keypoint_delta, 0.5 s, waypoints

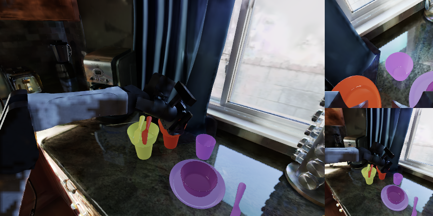R 67 352 489, 70 57 43, 36 24 -90, 42. Camera 490, 1 47 88, 100 -2 0

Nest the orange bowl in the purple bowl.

R502506502499495505503498497
